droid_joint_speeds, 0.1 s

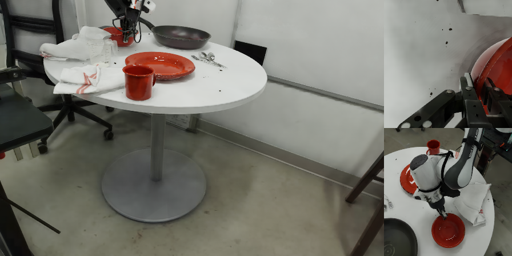R joints -1 66 14 -68 13 137 6, 752 188 45, 4 38 -92, 17 91 39, 13. Camera 10 -765 342, 69 49 -53, 63 -77 11

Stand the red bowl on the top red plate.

[-0.01, -0.02, 0.01, -0.03, 0.01, 0.03, -0.02, 0.91]
